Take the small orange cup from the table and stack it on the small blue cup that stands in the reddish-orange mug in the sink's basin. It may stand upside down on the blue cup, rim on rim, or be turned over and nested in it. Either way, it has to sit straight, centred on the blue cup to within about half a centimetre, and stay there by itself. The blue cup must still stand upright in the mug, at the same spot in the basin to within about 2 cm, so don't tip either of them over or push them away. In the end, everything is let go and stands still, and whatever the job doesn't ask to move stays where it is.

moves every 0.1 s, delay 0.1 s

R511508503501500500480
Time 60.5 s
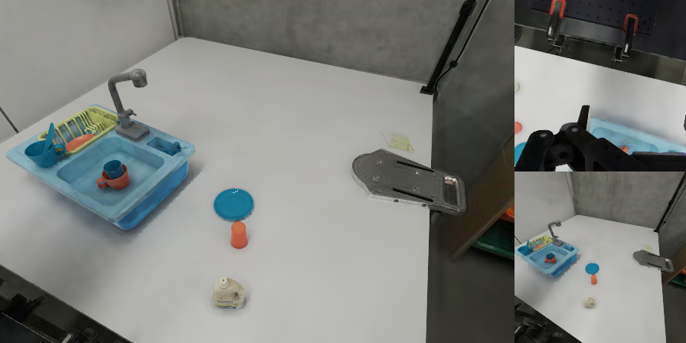C545 R412541312491597477402496521088e389444216

R522516506502500499480
R540529511503500499482
R554539515503499499491
R563546517503499499500
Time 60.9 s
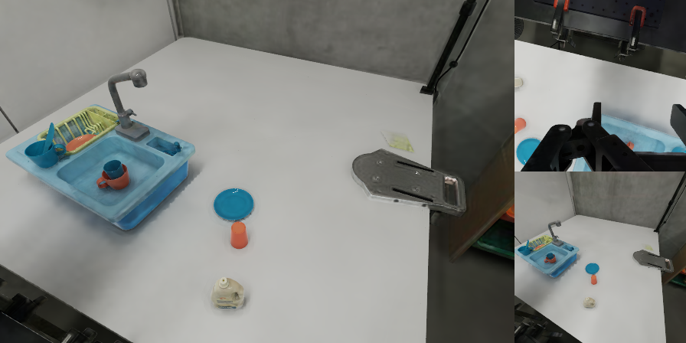C545 R417545314492598480402497521068e390443218

R566549518503499499500
R566550519503499498500
R565549520504499498500
R565548521504498498500
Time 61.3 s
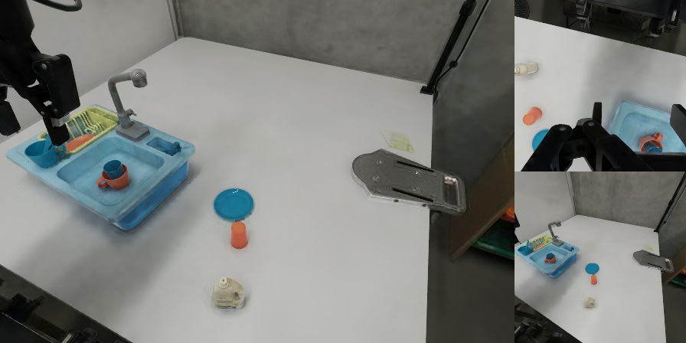C545 R437561319494599485402497522067e397441232

R566546522504498498500
R568545523503498498500
R570546523503498498500
R571547524503498498500
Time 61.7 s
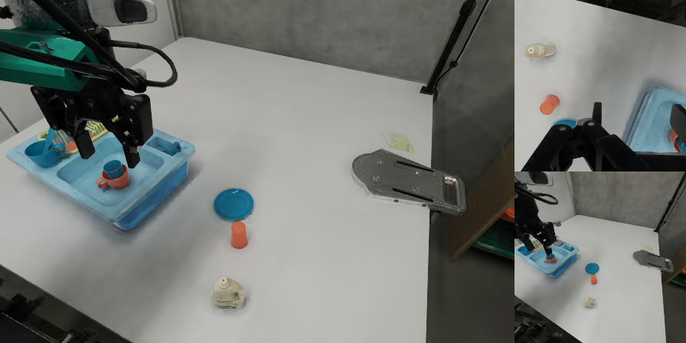C545 R452572323495599490402497522067e403442244

R571548524503499498500
R569550525504499498500
R567551526504499499500
R564555525505499499500
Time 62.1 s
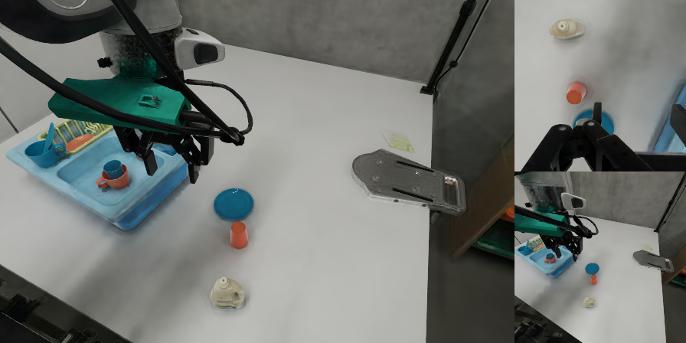C545 R472587329498600494402499521067e415448262

R562559524505499499500
R552559521504499498500
R542558519504499498500
R527548517504499499500
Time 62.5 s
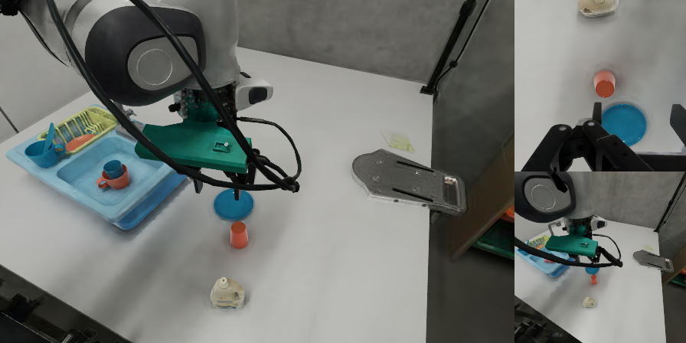C545 R487603332500600497402500521067e425457275

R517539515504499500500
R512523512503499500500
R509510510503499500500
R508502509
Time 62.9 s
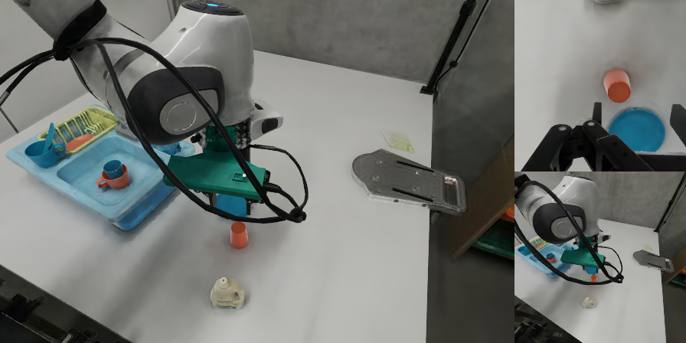C545 R489613334500600498402500521067e430463281

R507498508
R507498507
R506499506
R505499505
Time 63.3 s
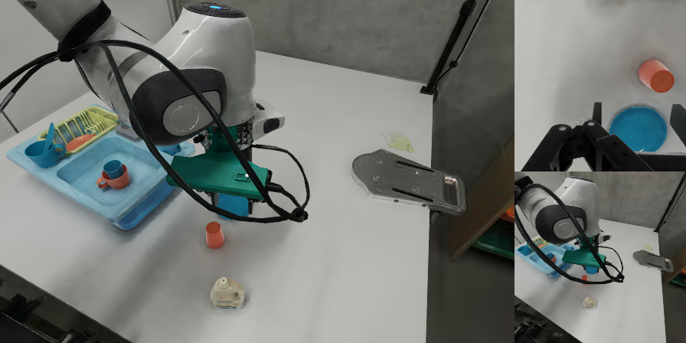C545 R490613335500600499402500520067e431464281

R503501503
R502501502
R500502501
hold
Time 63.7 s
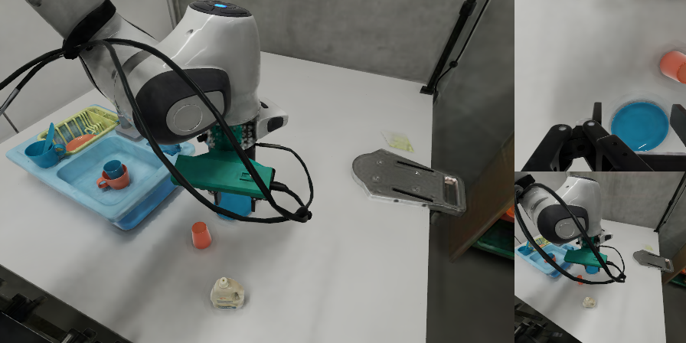C545 R491613336500600500402500520067e431464281

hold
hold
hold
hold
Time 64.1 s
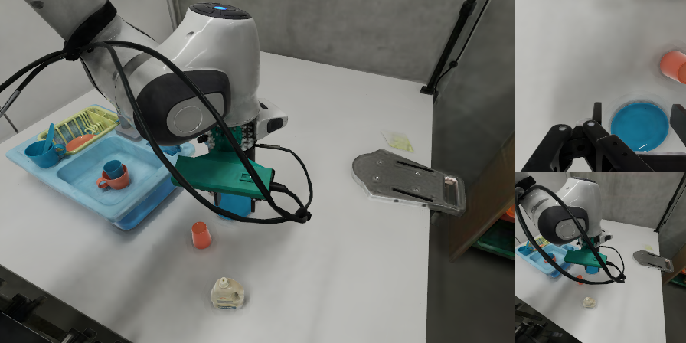C545 R491613336500600500402500520067e432464281

hold
R486504499
R473508498
R460512497
R451514495
R450518494
R452521493
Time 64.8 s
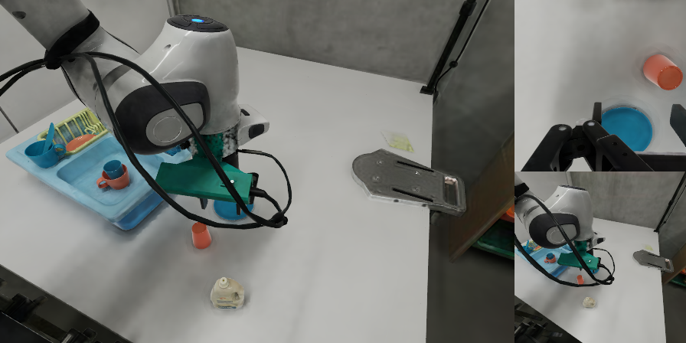C545 R480618336499600501402499518067e430465283

R464526493
R476529493499503499500
R487529494499503499500
R493521495499503499500
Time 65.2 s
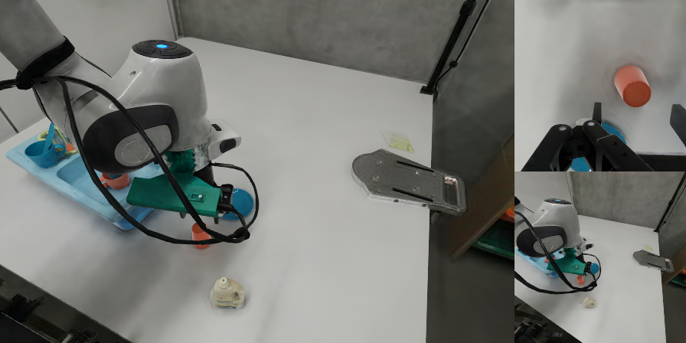C545 R472624335499600501402499517067e429466286

R496518497
R497515500
R498513501
R498513502
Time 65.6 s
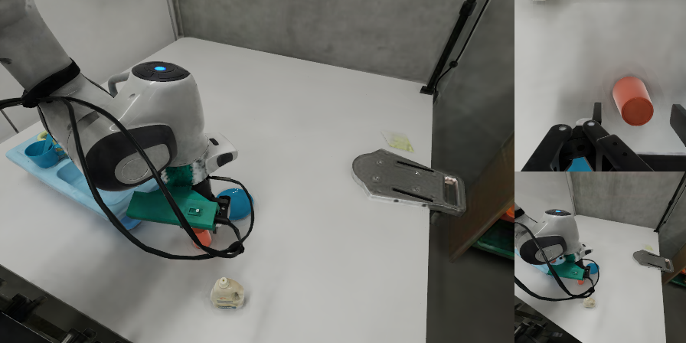C545 R471630334500600500402500518067e430470288

R499512502
R499512502
R499511502
R499511501
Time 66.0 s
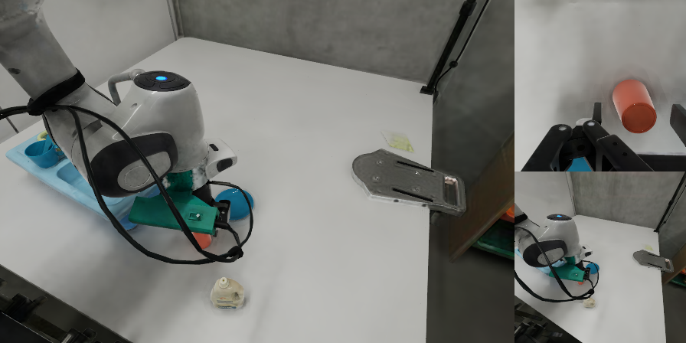C545 R471634334500600500402500518067e431472290

R499508501
R499505501
R500502501
hold
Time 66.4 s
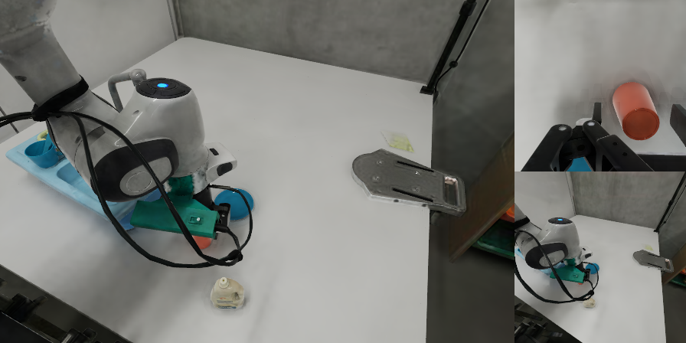C545 R471635334500600500402500518067e432474291

hold
hold
hold
hold
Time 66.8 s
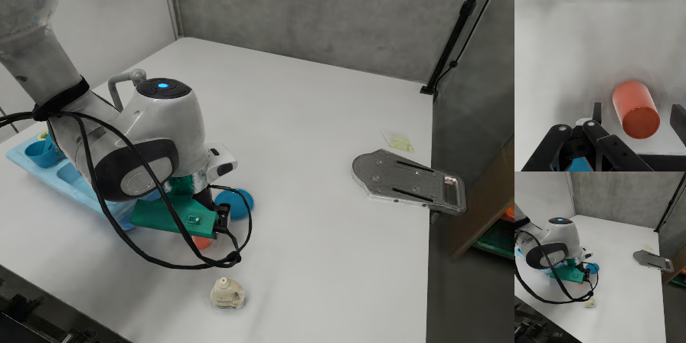C545 R471636335500600500402500520067e432474291

hold
hold
R500500499500499500460
R500500499500499500460
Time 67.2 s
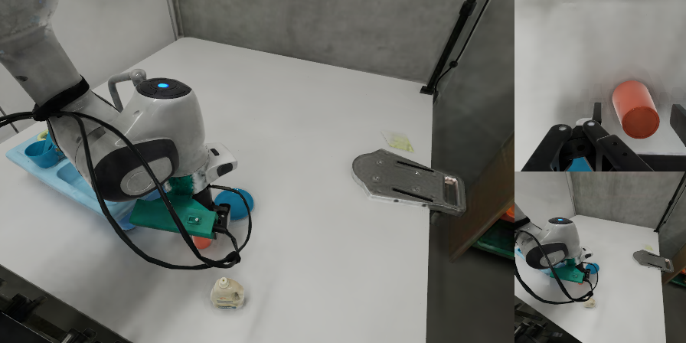C545 R471636335500600500402500521065e432474291

R500500499500499500460
R500500499500499500460
R499500499500500500460
R499500500500500500463
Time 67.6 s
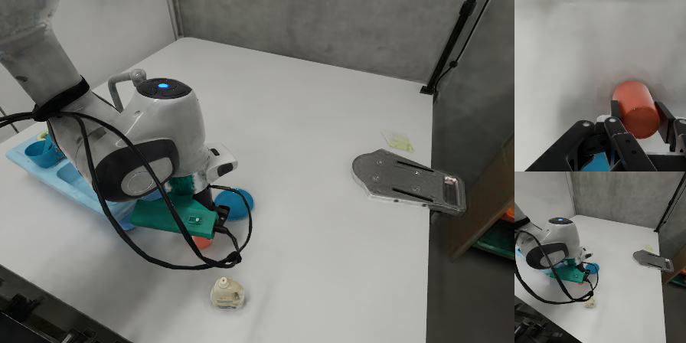C545 R471636334500600500402500520035e432474291

R499500500500500500465
R499500499500500500465
R499500499500500500465
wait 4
R499491499
R499482499
R499466499
R499451499
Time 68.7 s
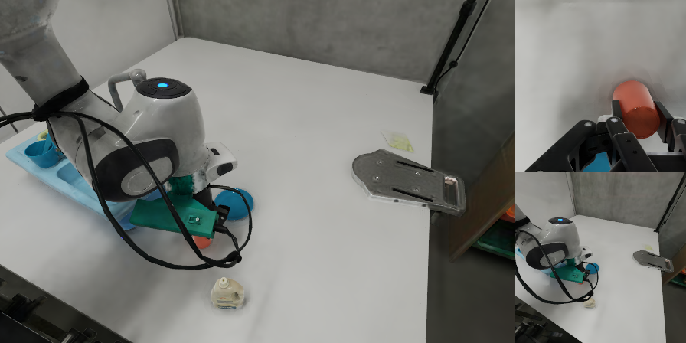C545 R471635335500600501402500520035e432473290

R497431498
R494416496
R483409501
R472409507498503501490
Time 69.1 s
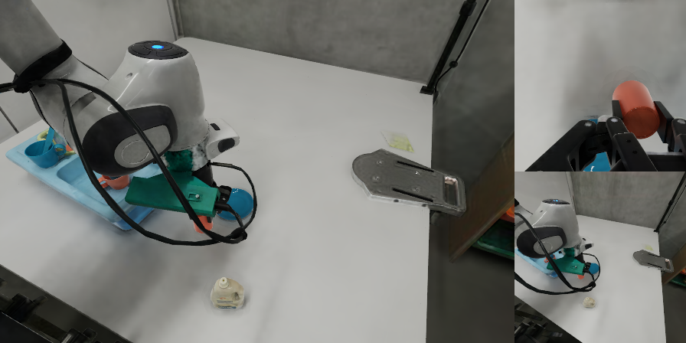C545 R472617337501600502402501520035e426463283

R454424518498504501490
R442441527498504501490
R433463534498504502490
R431480537498505502490
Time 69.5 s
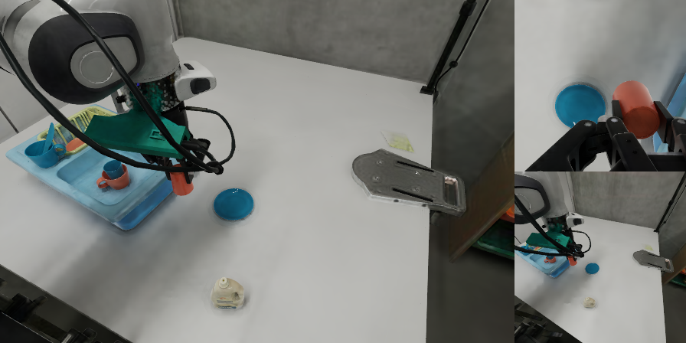C545 R462600345501600502402501522035e416453275

R432491540497505501490
R435496543497505501490
R444497542497505501490
R452499540497504501490
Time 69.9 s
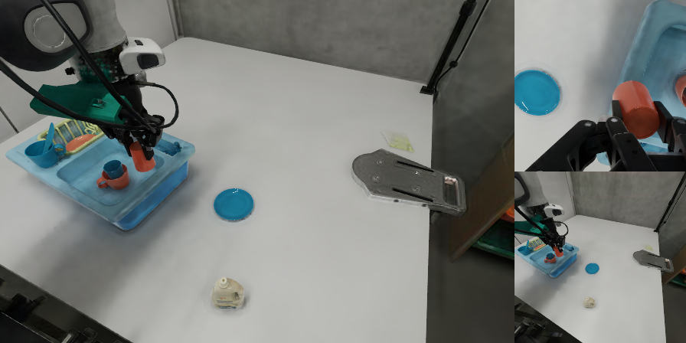C545 R438597359501600503404500526035e408453277

R466500531497503501490
R475501525497503501490
R487500515497502500490
R494499509497502500490
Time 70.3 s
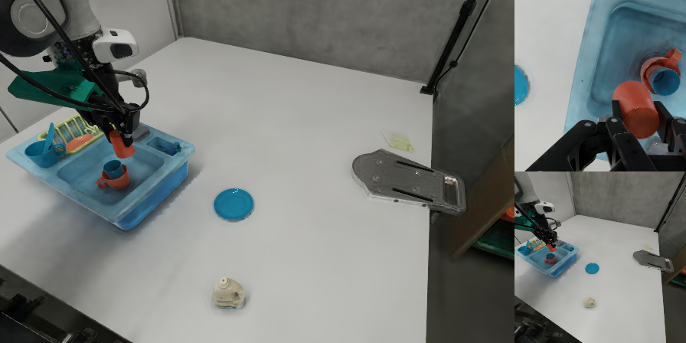C545 R429597366500600503404499529035e406454280

R497498504497501500490
R499498503497501500490
R498497502497500501490
R498497502497500501490
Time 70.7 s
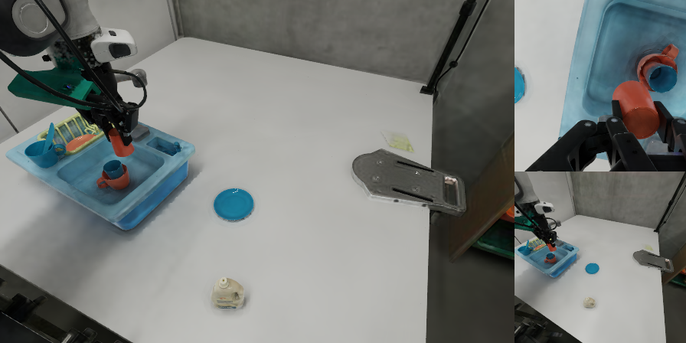C545 R429597367500600503404500529035e405455281

R499497502
R499499502
hold
hold
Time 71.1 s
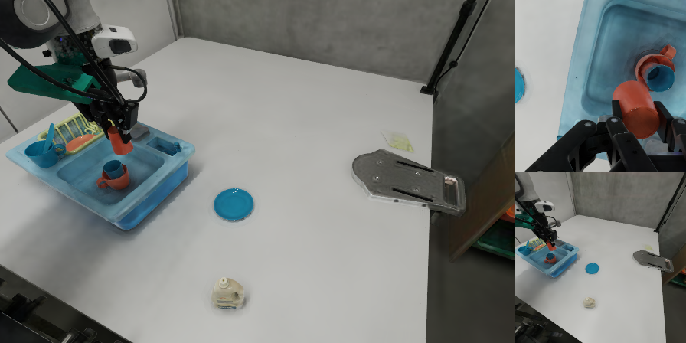C545 R428597368500600500404500529035e405455281

hold
hold
hold
hold
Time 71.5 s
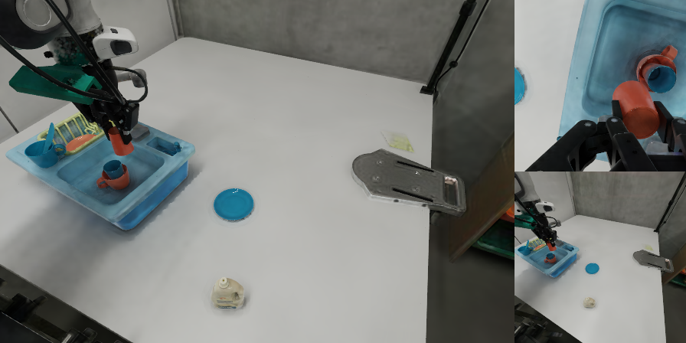C545 R428597368500600500404500529035e405455282

hold
R487507503
R476514506
R473516507
R473521508
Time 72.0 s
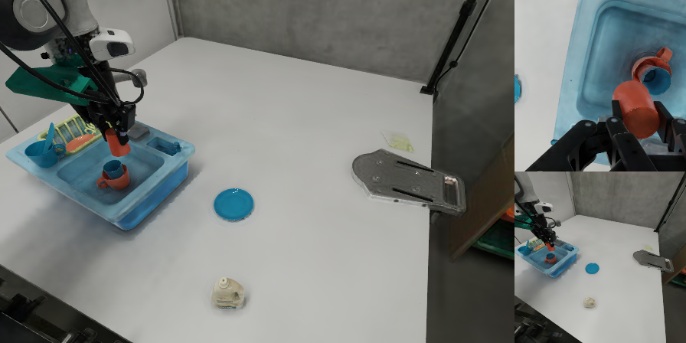C545 R424599368500600499404500529035e404456283

R477522509
R482522509
R486520509
R489515509
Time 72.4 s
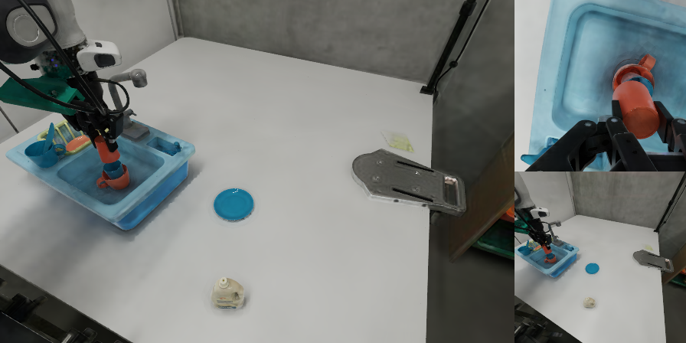C545 R418605368500600498404500529035e402458286

R493513508
R495512507
R497512506
R498512506
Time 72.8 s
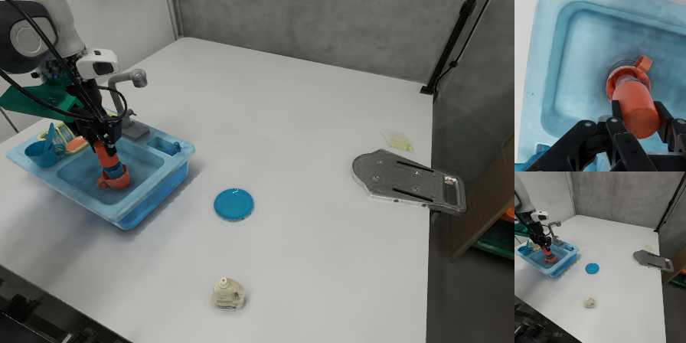C545 R416608369500600498404500529035e402460289

R497510505
R497509506
R497509505
R497506505
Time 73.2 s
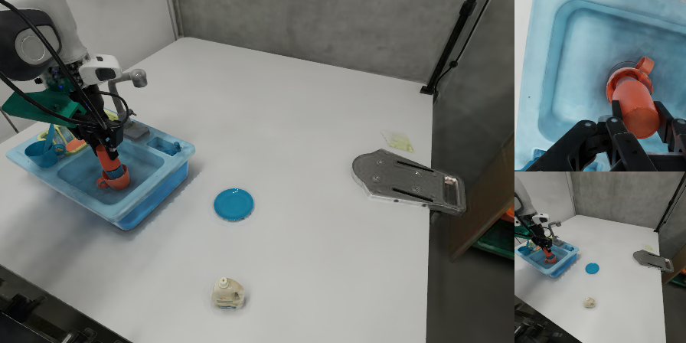C545 R416610369500600498404501529035e402461290

R498505505
R498503505
R498502505
R498501505
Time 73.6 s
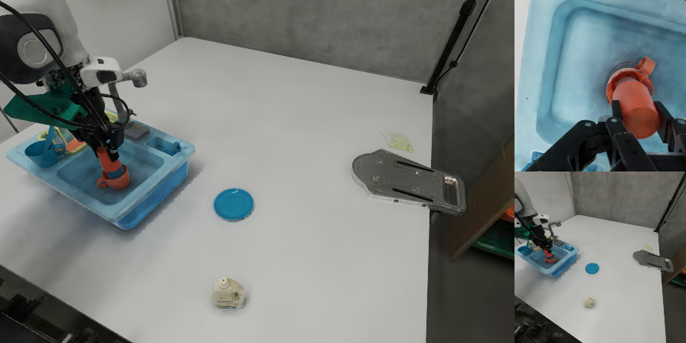C545 R416611369500600498404501529035e402462291

R498501505
R498502503
R499502501
hold
